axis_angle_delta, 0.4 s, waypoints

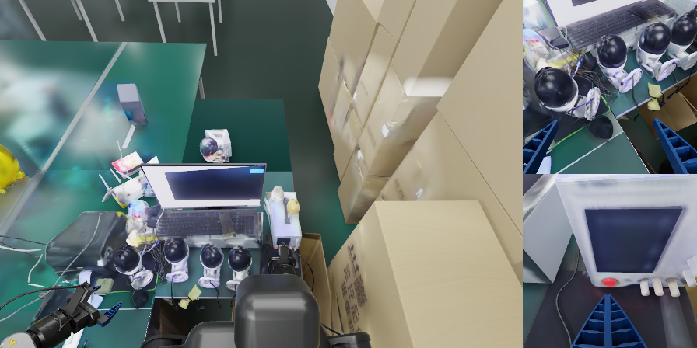R 488 -120 33, 82 5 -57, 5 -100 -1, 0. L 239 506 268, 70 -41 -58, -50 -87 1, 101. Camera -54 15 1294, 63 -4 -77, -3 -100 3

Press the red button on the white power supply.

right position: 0.8 0.0 -0.6; rotation: -0.59 -0.63 0.51 0.4
